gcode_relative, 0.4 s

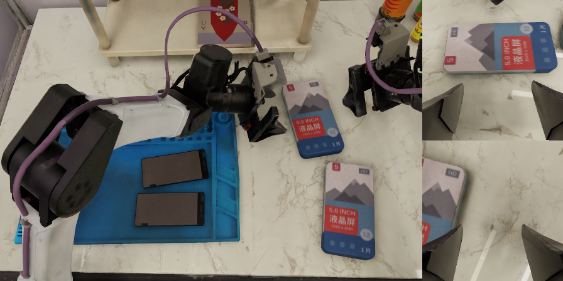R 438 -271 62, 68 33 -65, 44 -90 0, 77. L 394 -88 58, 18 -92 -36, -98 -20 1, 86. Camera 1 1 701, 45 6 -89, 3 -100 -5

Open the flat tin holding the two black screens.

T1 G91 G1 X-3.0 Y3.2 Z-28.4 A0.1 B0.5 C0.4 S75.8
T2 G91 G1 X-1.2 Y-7.3 Z-28.3 A0.0 B0.0 C-0.2 S86.0
